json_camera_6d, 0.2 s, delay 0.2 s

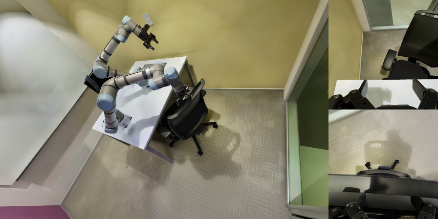R 173 -57 986, 44 52 74, -61 77 -17, 87. L -71 -566 1173, 78 50 37, -37 85 -37, 87. Camera 970, -42 -52 -74
{"right": {"position": [0.173, -0.057, 0.986], "rotation": [0.658, 0.373, -0.654, -0.612, 0.772, -0.175], "gripper": 0.087}, "left": {"position": [-0.071, -0.566, 1.173], "rotation": [0.503, -0.147, -0.852, -0.372, 0.852, -0.367], "gripper": 0.087}}

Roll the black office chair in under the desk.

{"right": {"position": [0.169, -0.087, 1.006], "rotation": [0.715, 0.305, -0.629, -0.551, 0.799, -0.238], "gripper": 0.088}, "left": {"position": [-0.071, -0.566, 1.173], "rotation": [0.503, -0.147, -0.852, -0.372, 0.852, -0.367], "gripper": 0.088}}
